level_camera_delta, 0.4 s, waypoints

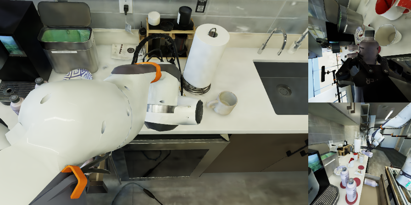R -97 661 445, -73 54 43, 51 84 -18, 64. Camera 1047, 4 82 56, 100 -5 0

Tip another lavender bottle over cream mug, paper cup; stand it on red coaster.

R500506499475500516460
